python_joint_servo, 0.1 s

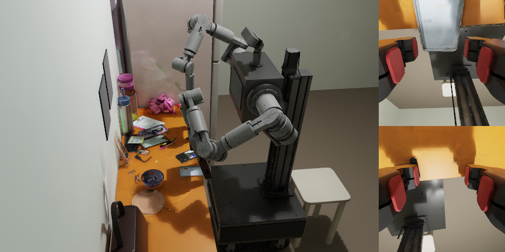R joints 28 96 120 84 -41 49 56, 302 -212 24, -3 -12 -99, -7 -99 12, 106. L joints -139 -100 153 -93 -64 120 -86, 251 153 20, -29 1 -96, -10 -100 2, 106. Camera 493 1561 1273, -8 -82 -56, -99 10 0
right.servo_j([0.488, 1.677, 2.097, 1.470, -0.709, 0.848, 0.972])
right.gripper.move(0.106)
left.servo_j([-2.425, -1.737, 2.666, -1.615, -1.117, 2.103, -1.507])
left.gripper.move(0.106)

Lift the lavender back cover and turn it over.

left.servo_j([-2.419, -1.734, 2.668, -1.615, -1.111, 2.098, -1.499])
